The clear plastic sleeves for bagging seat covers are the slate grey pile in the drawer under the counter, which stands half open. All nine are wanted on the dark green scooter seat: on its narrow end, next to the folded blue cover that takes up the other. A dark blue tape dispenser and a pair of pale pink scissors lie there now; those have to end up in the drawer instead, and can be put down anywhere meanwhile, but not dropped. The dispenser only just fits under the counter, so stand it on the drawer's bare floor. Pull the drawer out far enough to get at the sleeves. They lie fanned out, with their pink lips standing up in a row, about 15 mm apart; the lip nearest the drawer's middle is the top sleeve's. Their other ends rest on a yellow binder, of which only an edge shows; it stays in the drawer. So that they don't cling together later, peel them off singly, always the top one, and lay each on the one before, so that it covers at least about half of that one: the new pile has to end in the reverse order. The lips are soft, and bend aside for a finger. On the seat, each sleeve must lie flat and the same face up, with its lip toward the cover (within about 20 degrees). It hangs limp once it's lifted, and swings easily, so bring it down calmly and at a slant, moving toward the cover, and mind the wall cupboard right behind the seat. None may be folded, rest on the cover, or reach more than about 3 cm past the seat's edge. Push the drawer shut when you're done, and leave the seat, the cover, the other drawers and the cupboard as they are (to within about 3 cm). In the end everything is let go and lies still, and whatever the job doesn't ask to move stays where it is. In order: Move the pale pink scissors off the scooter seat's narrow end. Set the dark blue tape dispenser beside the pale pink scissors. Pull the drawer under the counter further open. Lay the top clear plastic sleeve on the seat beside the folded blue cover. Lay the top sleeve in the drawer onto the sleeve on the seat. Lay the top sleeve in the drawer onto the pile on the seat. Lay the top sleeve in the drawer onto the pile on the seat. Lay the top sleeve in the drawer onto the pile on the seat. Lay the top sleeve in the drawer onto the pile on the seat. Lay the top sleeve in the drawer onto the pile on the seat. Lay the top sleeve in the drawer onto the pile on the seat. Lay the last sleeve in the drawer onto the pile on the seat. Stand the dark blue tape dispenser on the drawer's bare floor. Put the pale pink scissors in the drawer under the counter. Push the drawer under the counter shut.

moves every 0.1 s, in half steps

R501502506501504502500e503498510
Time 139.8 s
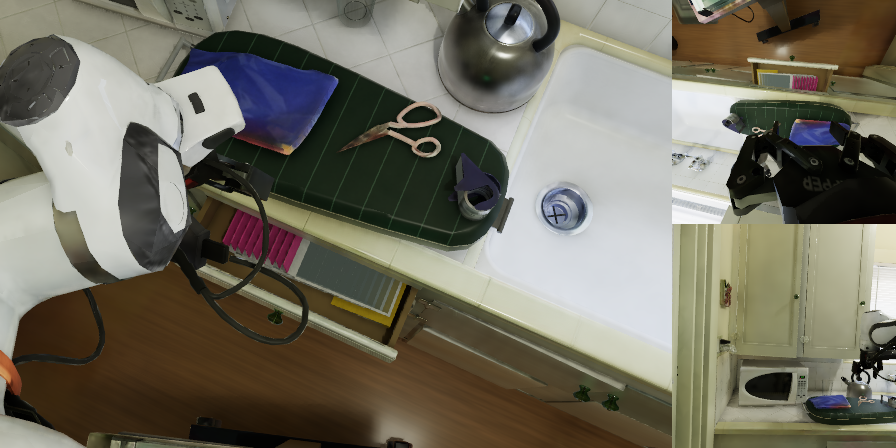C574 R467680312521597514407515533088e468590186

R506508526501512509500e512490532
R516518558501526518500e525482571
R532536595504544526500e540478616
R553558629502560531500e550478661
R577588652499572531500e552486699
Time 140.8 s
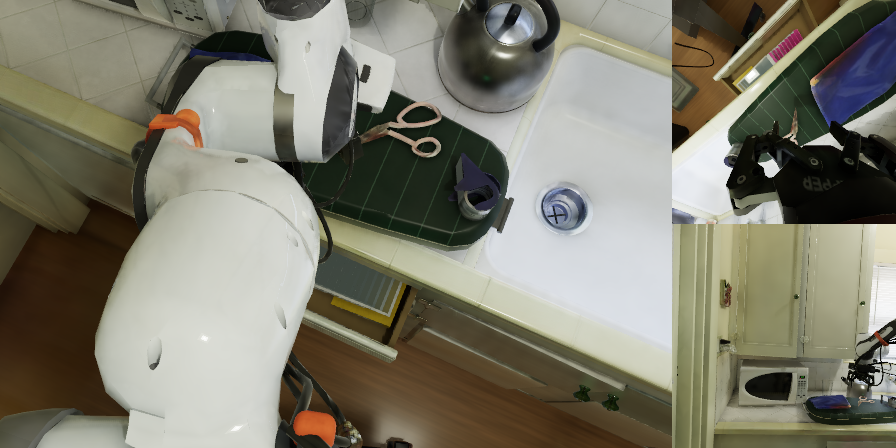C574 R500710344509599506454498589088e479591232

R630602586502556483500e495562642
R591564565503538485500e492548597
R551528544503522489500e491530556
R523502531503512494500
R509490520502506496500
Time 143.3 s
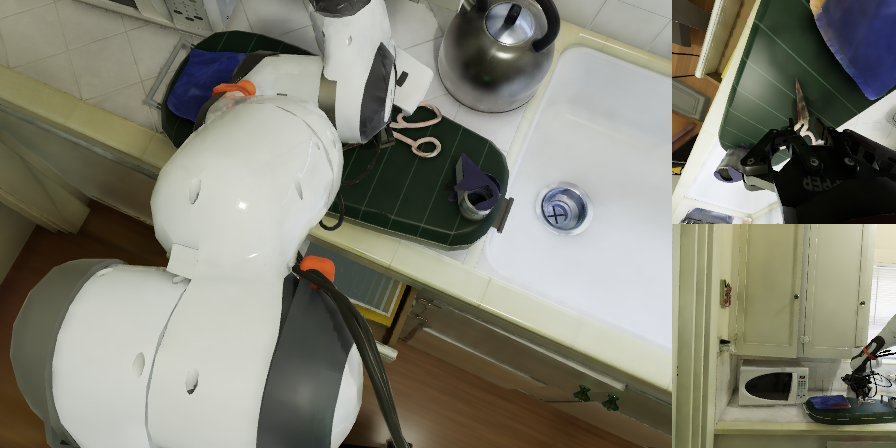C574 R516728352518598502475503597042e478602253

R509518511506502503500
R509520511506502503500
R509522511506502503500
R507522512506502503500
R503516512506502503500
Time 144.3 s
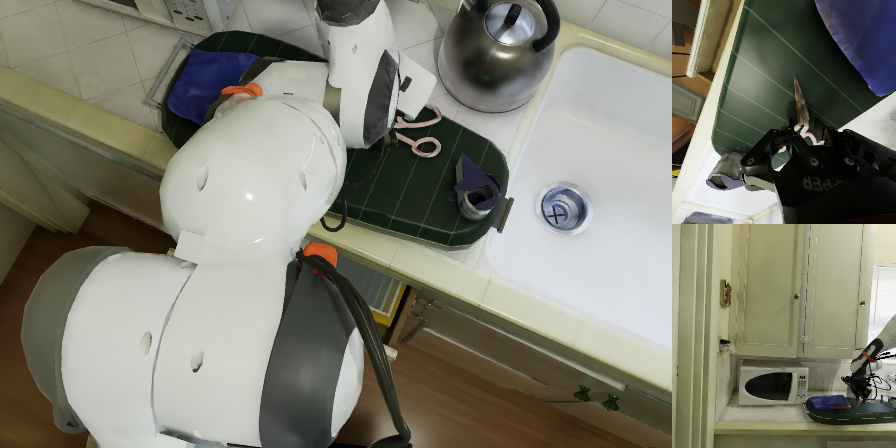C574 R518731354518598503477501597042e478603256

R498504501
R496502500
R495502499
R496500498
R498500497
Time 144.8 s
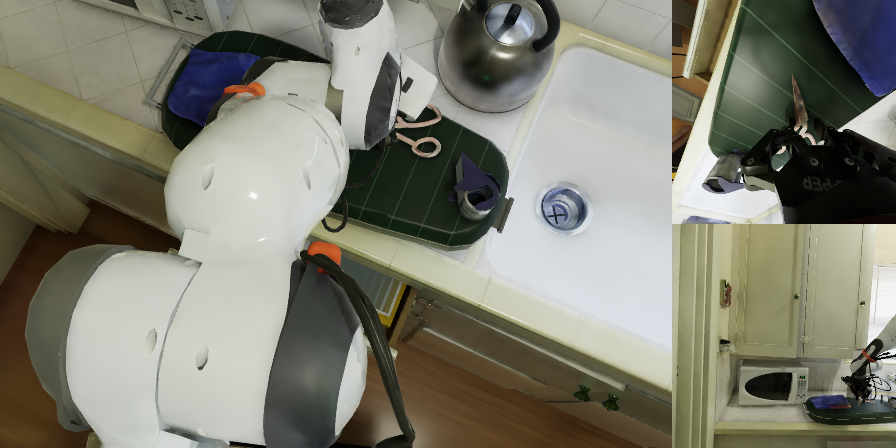C574 R518732354517598504476500597042e479604256

R500500496
hold
hold
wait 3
R499496498500500500460
R499496498500500500460
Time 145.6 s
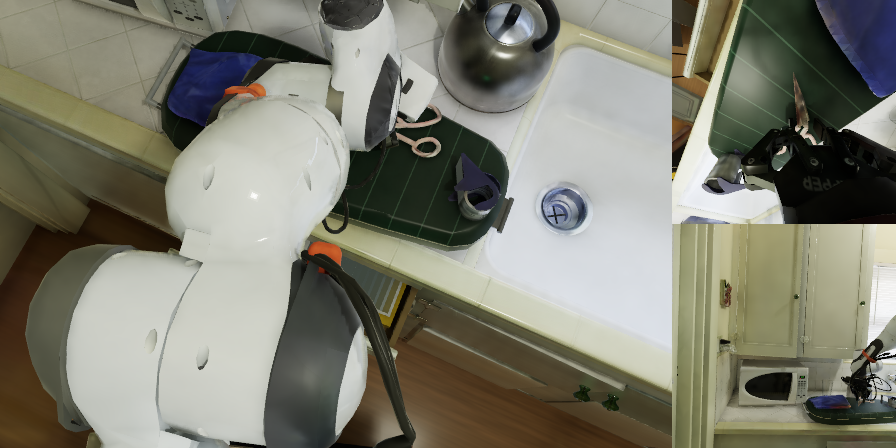C574 R518732354517598504476500597035e479604256

R499496498500500500460
R499498498500500500469
R499500498500500500477
R499500498500500500477
R499500498500500500477
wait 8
R496480498
R494462494
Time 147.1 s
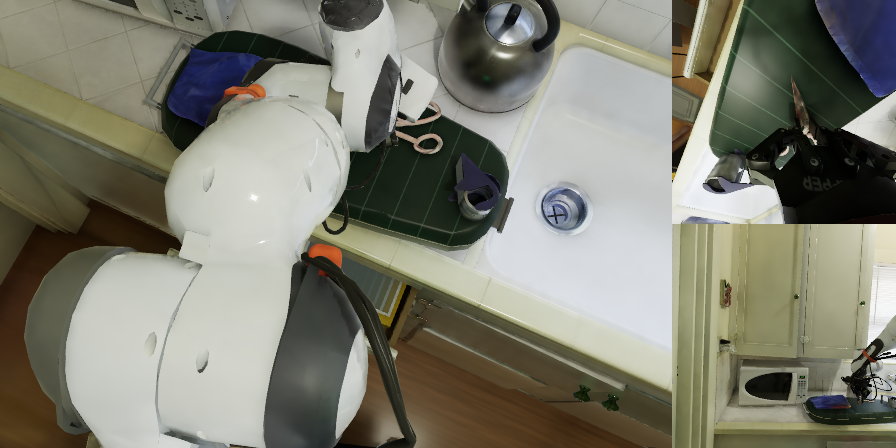C574 R518731354517598505476499597023e479603255

R484424489
R474390483
R453392483497494499490
R440406484496490498490
R425444491496484498490
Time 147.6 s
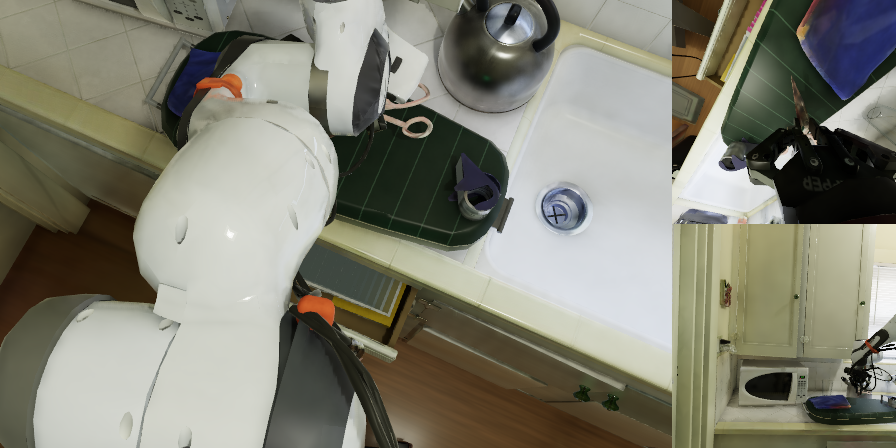C574 R510716354515599507471498596023e478597246

R415474497495480496490
R415494501497478495490
R417502505496478493490
R419500508497478495490
R418498514499476494490
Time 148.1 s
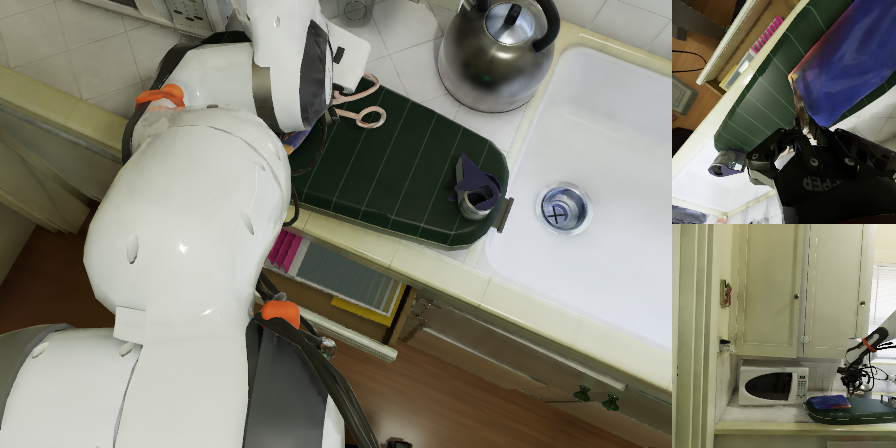C574 R491715354514599508458499591023e474596244

R444494512500482496490
R444494515500482496490
R440494517500480496490
R428494519500476496490
R442494520501480495490
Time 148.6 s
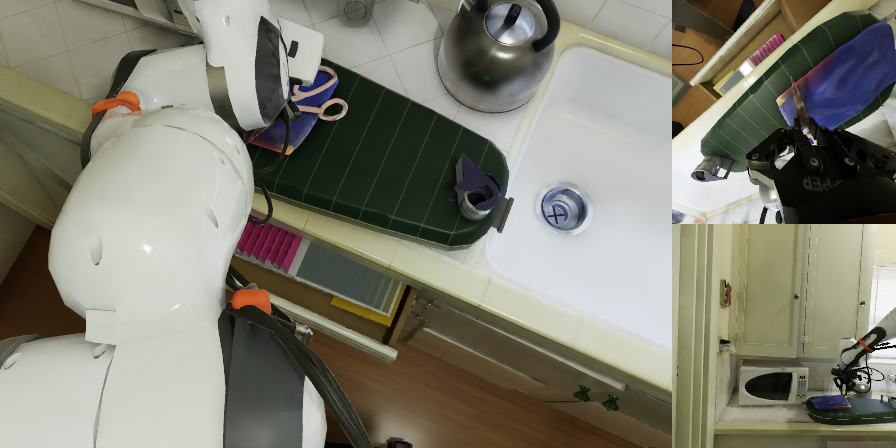C574 R477716355512599508447499585023e472596244

R440494524501480495490
R436494529501478495490
R426496532501476495490
R442496532501482495490
R439500534501482495490
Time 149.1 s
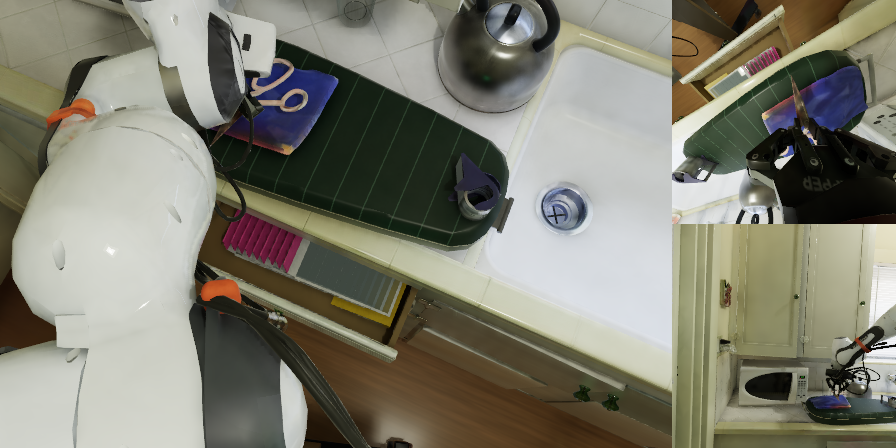C574 R463715355511599511436499577023e469596243

R435504536501478495490
R426506539500476493490
R441506537500480493490
R437508539501478495490
R432508542501474495490
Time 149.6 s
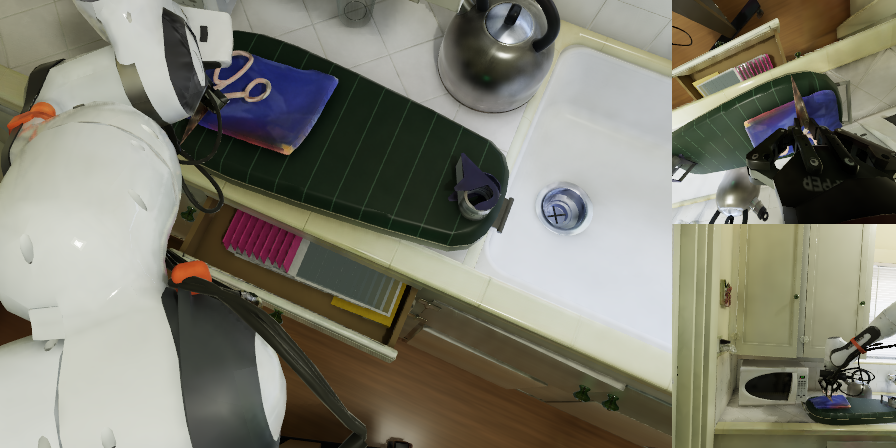C574 R449715357509599512426498568023e466597245

R422506546501472495490
R441506542501478495490
R436508545501480495490
R431508545500480493490
R423508547500478493490
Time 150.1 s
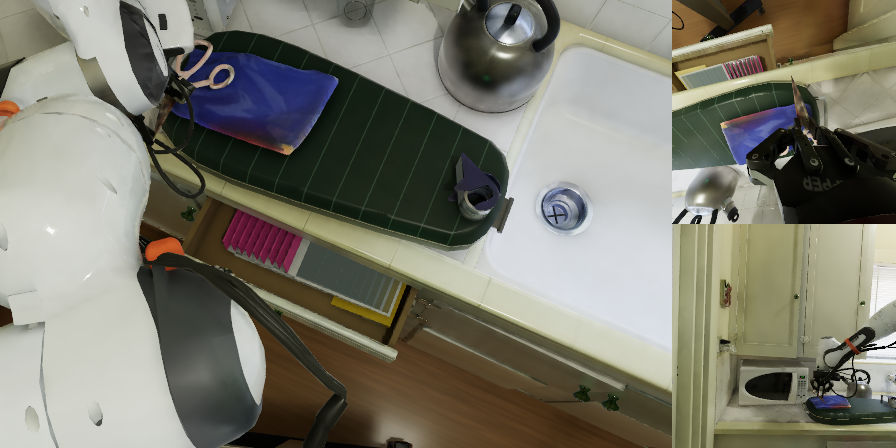C574 R435715361507599515417498556023e462600248

R414510551500480493490
R412510552499480494490
R413510553499482494490
R438510548498486492490
R440512552498486492490
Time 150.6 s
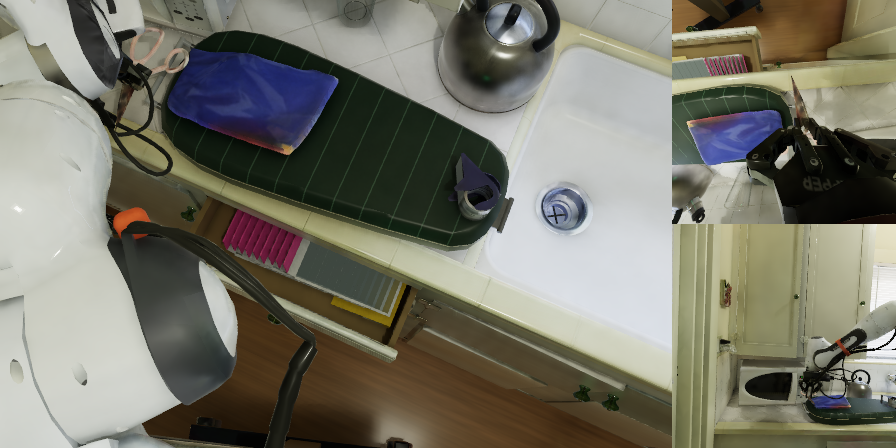C574 R418716365505599516411497546023e457605253

R436512556498482492490
R424514561499480494490
R441514553500484493490
R446536550500486493490
R449556548499486491490
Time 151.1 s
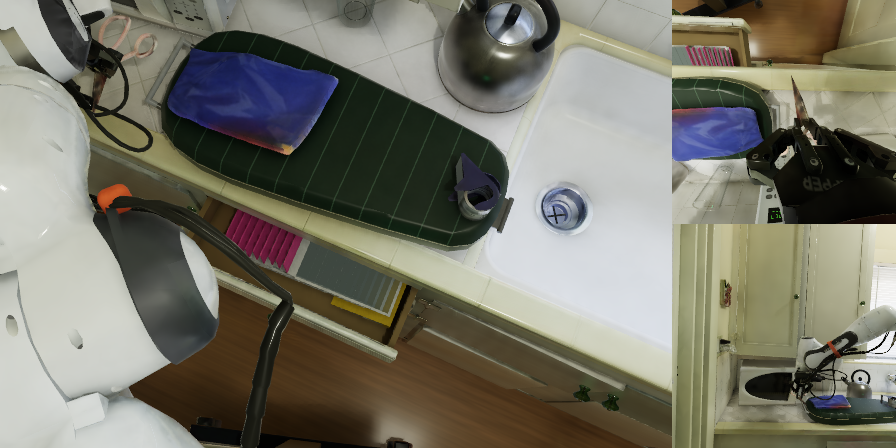C574 R406718371503599517407497536023e453611259

R448570549498486492490
R462588546499490494490
R478600541500494493490
R491602536501496495490
R496580533503498494490
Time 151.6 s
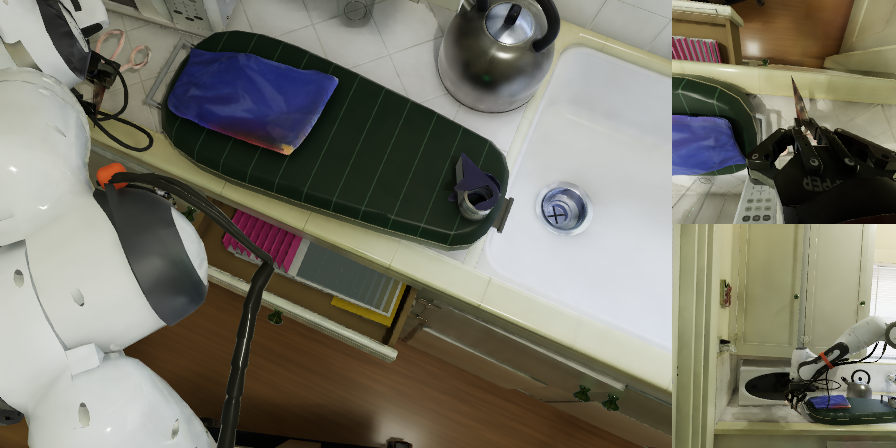C574 R401733373504599515405499531022e449620266

R498568532504498495490
R500556532504500495490
R499550531504500495490
R501546530504500495490
R504542530504500495490
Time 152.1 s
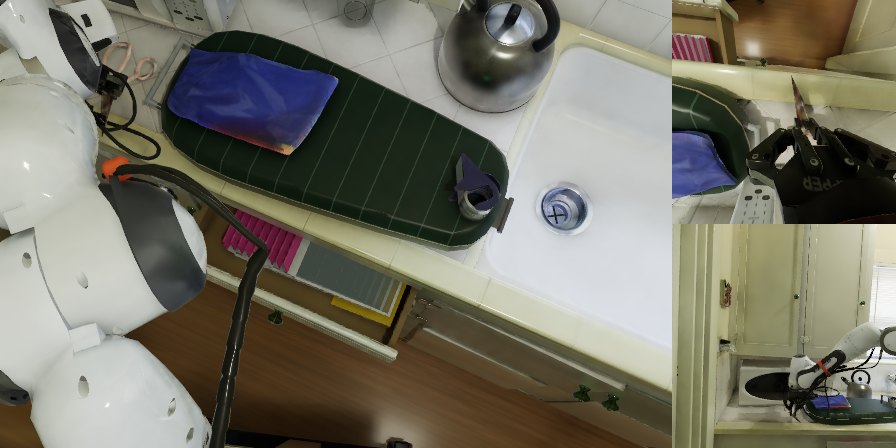C574 R400742373503599514405499531022e447625269

R504536530504500495490
R506532529506500494490
R505530527506500494490
R505530527504502495490
R504530526504502495490
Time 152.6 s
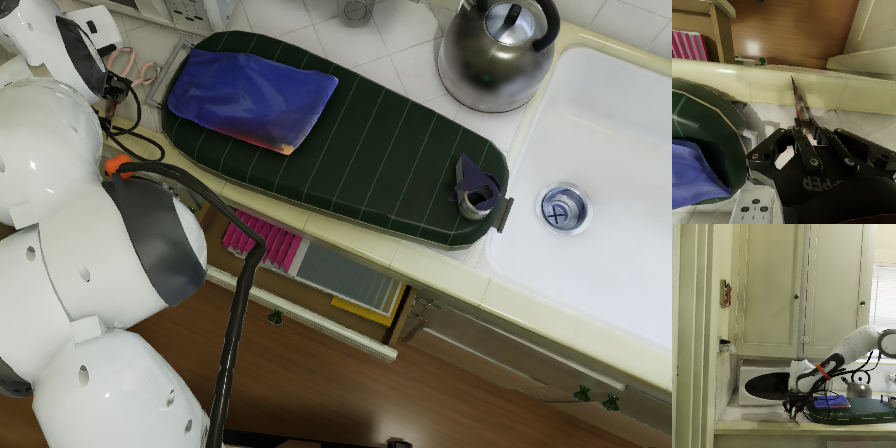C574 R401747374504599514405499530022e446628270

R502524527505502497490
R502518527505502497490
R504514526504502495490
R505510525504502495490
R505510525504502495490
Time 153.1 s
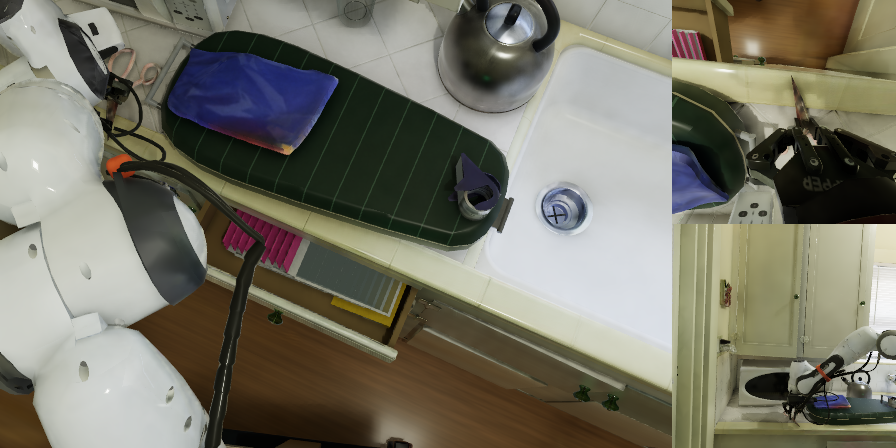C574 R400748374503599515405499530022e446629271

R504510523504502495490
R504512519504502495490
R501510513
R500506507
hold
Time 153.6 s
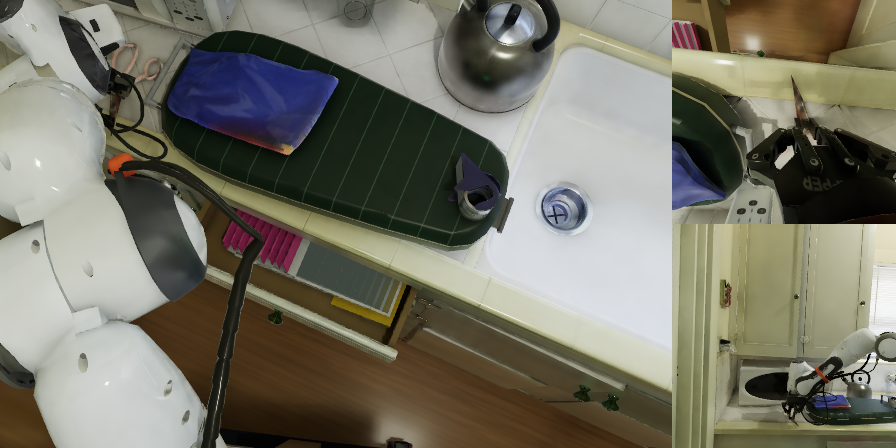C574 R401749378505598517405500531023e446631272

hold
R500502496
R500502496
R501502495
R501502495
R500502496
R500502496
R500502496
R500502496
R500502496498500501537
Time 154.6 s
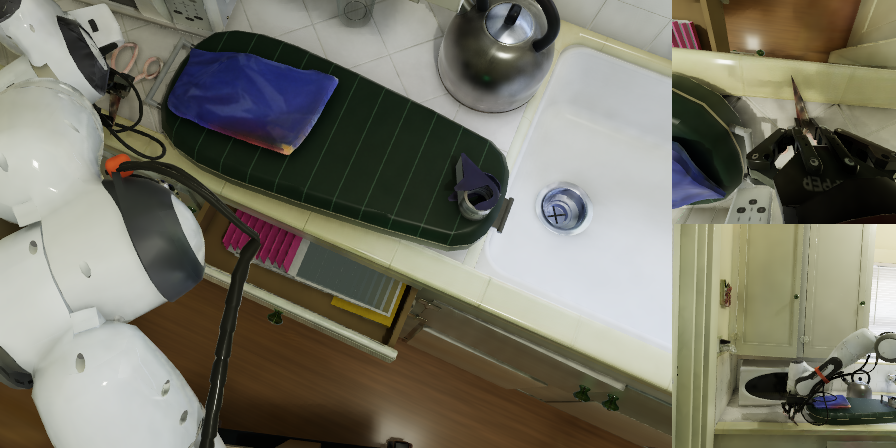C574 R401749378506598517405500531023e445631272

R500500496498500501537
R500482493498500501537
R498458497500500500529
R497414495500500500521
R496374493501500502512
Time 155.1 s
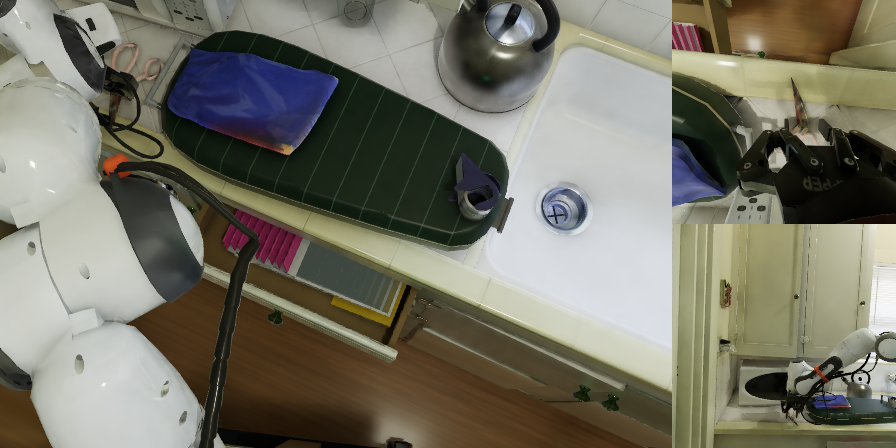C574 R400747377506598516405501531058e445630271

R499340487
R503322482
R534336466497496502500
R565358453495490503500
R588406444495486503500
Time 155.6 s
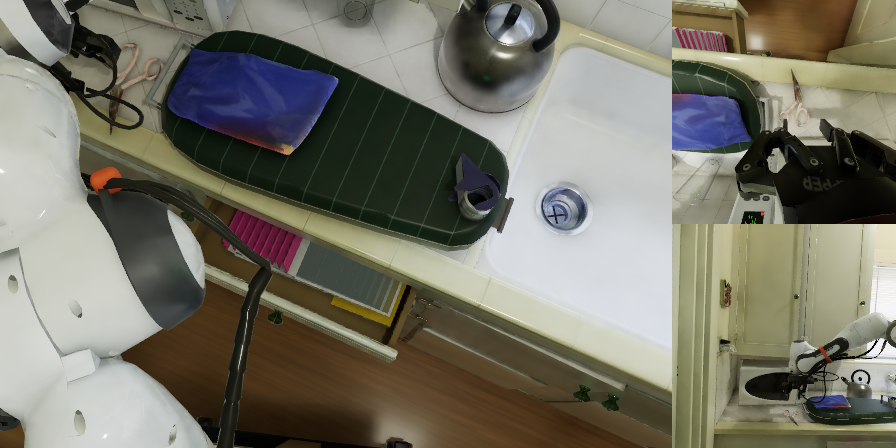C574 R404720377508598517405502531060e449618264

R602446440493484504500
R605472438494482506500
R574484448495484507500
R567484452498484508500
R567482452498484508500
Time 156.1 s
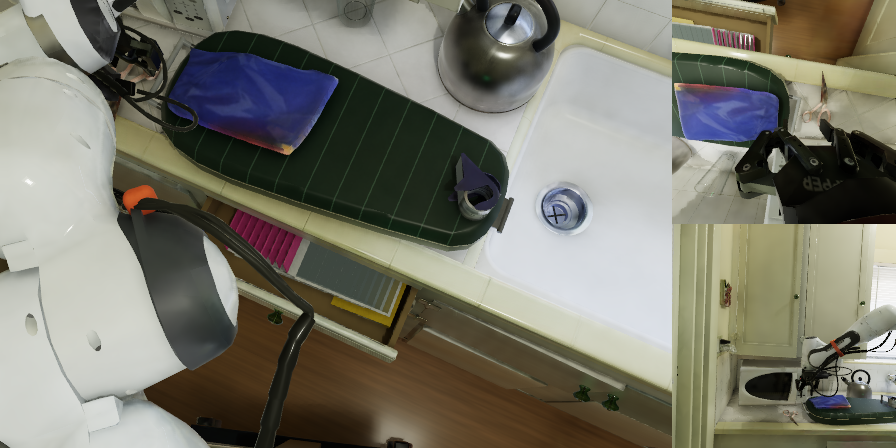C574 R421717371508599513403505525060e457608258

R576480451498482508500
R560478460501484509500
R565476460501484509500
R567476456501484509500
R577478453501482509500
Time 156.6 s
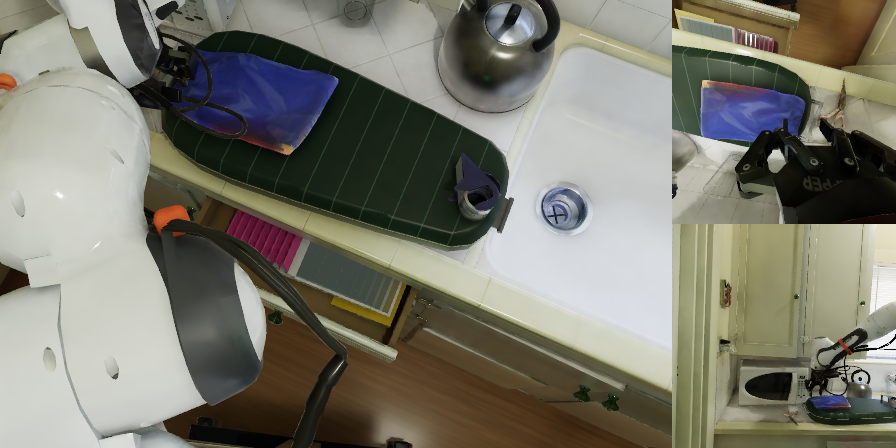C574 R435716366507599511402505518060e463604254

R560478460502486508500
R565478460502486508500
R568478458502484508500
R579478456502482508500
R562478464502486508500
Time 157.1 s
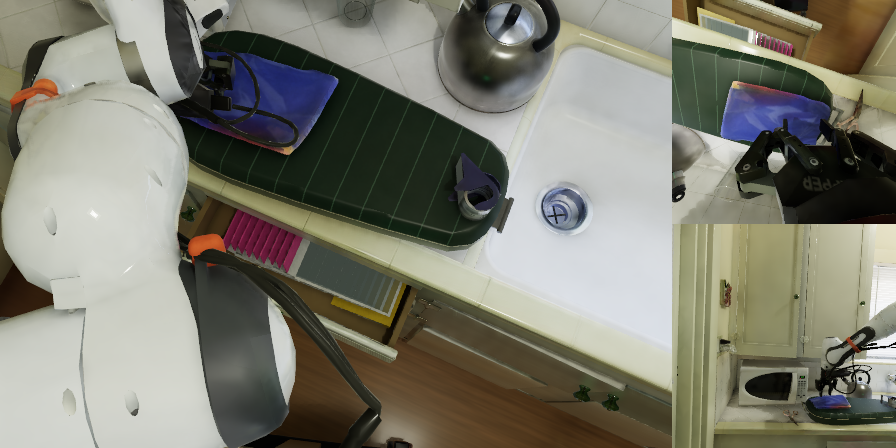C574 R448716360506599509401505511060e468600249

R567478463504486507500
R568478462504486507500
R578480459504484507500
R563480465504486507500
R568480465504486507500
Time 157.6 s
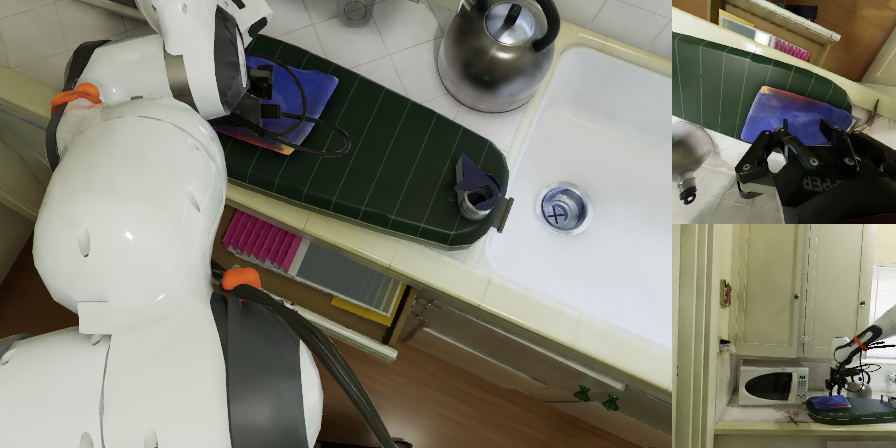C574 R462715356505600507400505505060e472597245

R572478465504484507500
R582480461504484507500
R564480467506486506500
R566480466506486506500
R568480465506486506500
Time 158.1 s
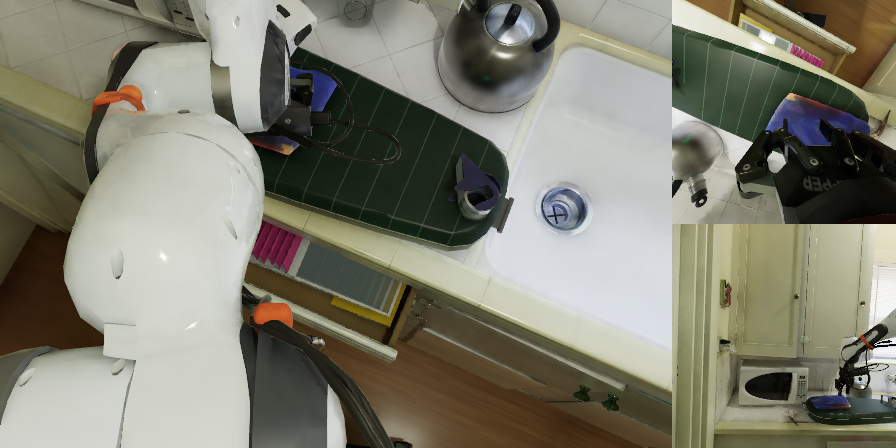C574 R475715351504600505400504498060e475595241

R580480462506484506500
R563480470506488506500
R567480468506486506500
R569480467505486504500
R577480462505484504500
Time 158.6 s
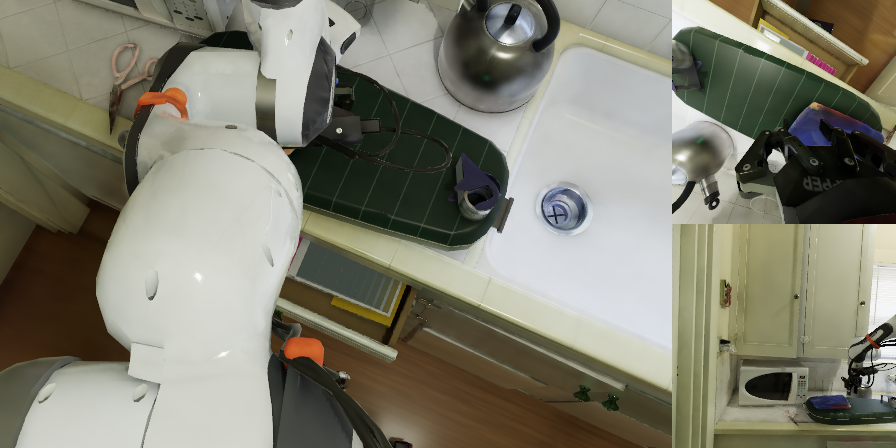C574 R489714347503600504400503492060e478593238

R560482467505486504500
R563482465505486504500
R567480463505486504500
R578480459503484505500
R561480466503488505500
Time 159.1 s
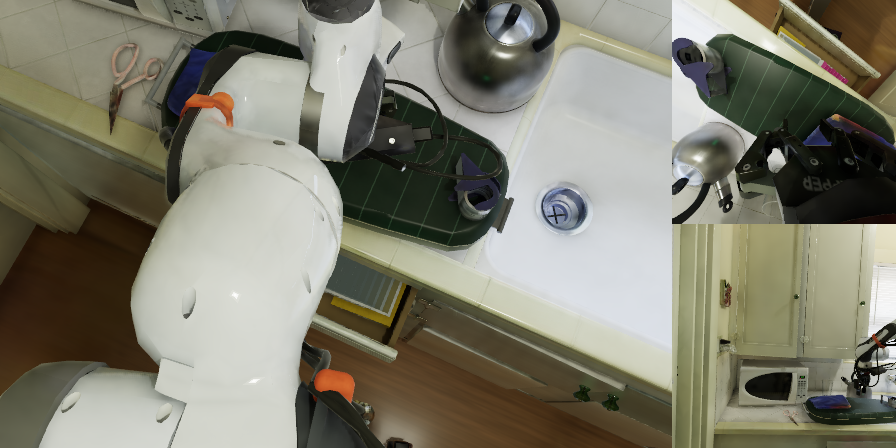C574 R504713342503600503401503485060e481593236

R565480464503486505500
R566480462503486505500
R573480459503484505500
R556482465503488505500
R560480465503486505500
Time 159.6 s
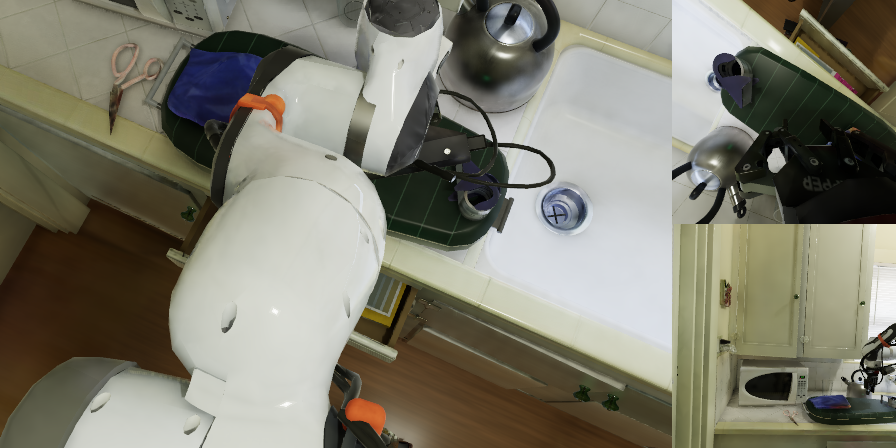C574 R517713337503600502402503480060e483592235

R562480464503486505500
R574480461503484505500
R558480468503488505500
R562480471503486505500
R564478471503486505500
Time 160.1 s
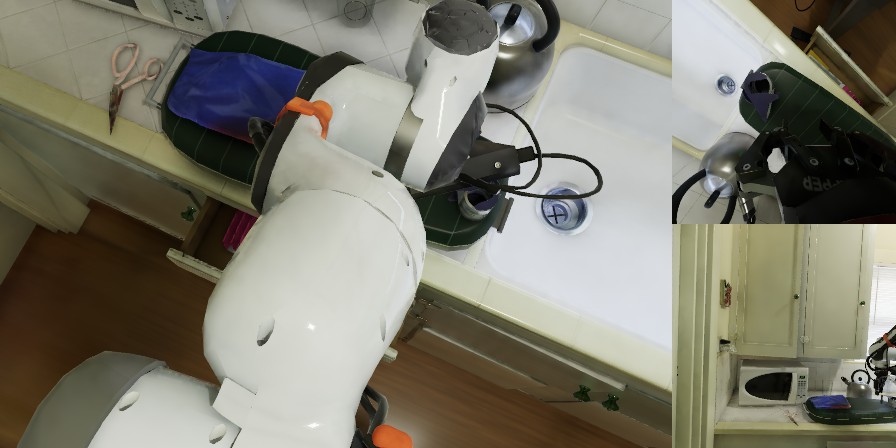C574 R530713331502600500404502473060e486592234

R576478472503484505500
R560480479503488505500
R561482481503488505500
R555484486503488505500
R554488489503488505500
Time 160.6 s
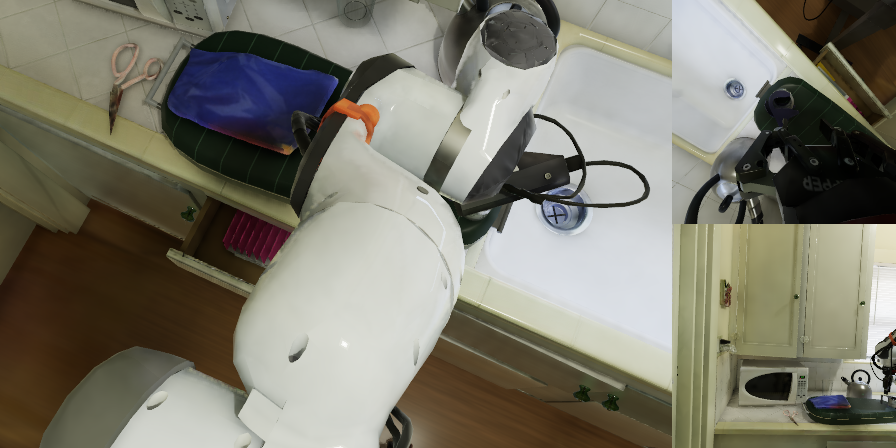C574 R542711326501600499405501468060e488592233

R551490491502488503500
R544492493504490502500
R531492498504492502500
R525492499505492504500
R523492500505492504500
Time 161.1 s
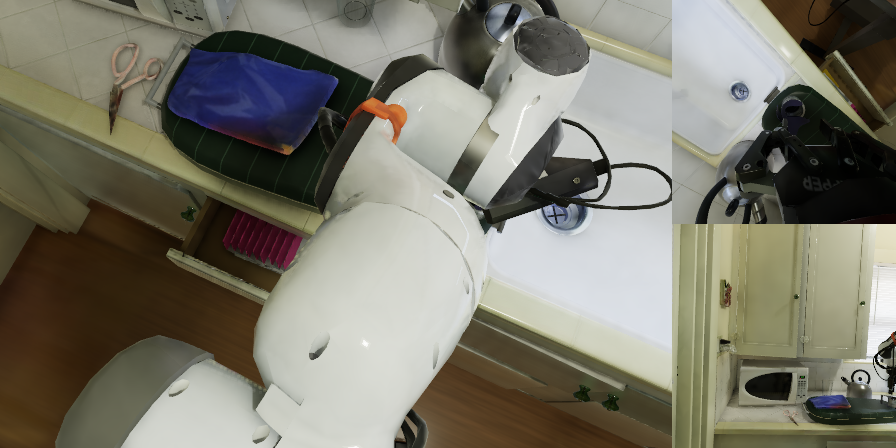C574 R549711324502600498407501464060e490593234

R523490500505492504500
R525490499505494504500
R525490499505494504500
R525490499504494502500
R519492501504494502500
